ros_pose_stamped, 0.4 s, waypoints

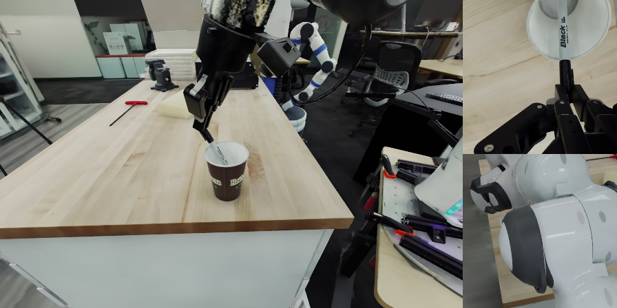R 512 393 163, 35 8 -93, -20 98 1, 14. Camera 276 632 317, 47 -68 -56, -82 -57 -1
pose: {position: {x: 0.5119, y: 0.3927, z: 0.1626}, orientation: {x: -0.099, y: 0.978, z: 0.023, w: 0.182}}
gripper: {position: 0.0140}

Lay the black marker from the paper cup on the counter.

pose: {position: {x: 0.5253, y: 0.3937, z: 0.2344}, orientation: {x: -0.106, y: 0.986, z: 0.015, w: 0.127}}
gripper: {position: 0.0001}
